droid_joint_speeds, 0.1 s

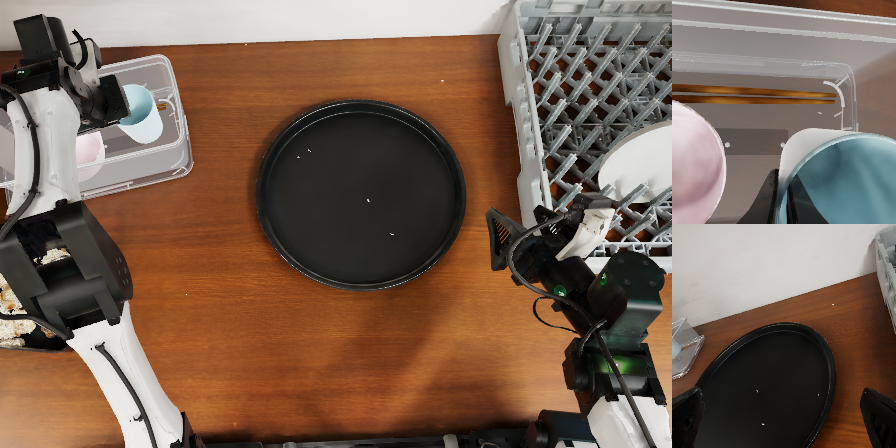R joints -7 44 19 8 -27 19, 301 -214 199, 90 33 -27, 19 -88 -44, 89. L joints 16 133 121 -52 6 -1, 545 387 116, 45 1 -89, 24 -97 11, 6. Camera 28 47 893, 37 -2 -93, -5 -100 0

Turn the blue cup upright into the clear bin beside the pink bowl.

[0.00, -0.01, 0.00, 0.00, 0.00, 0.00, 0.05, 0.00, 0.04, -0.02, 0.01, 0.00, 0.00, 1.00]
